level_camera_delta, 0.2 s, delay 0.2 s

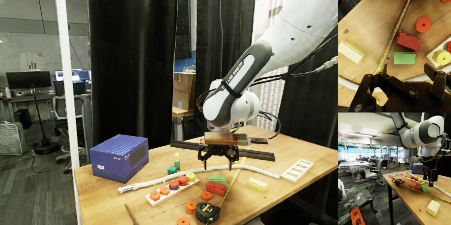R 176 395 667, 0 100 0, -99 0 12, 83. Camera 448, -1 24 97, 100 3 0

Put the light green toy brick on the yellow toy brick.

R500510491499497500491
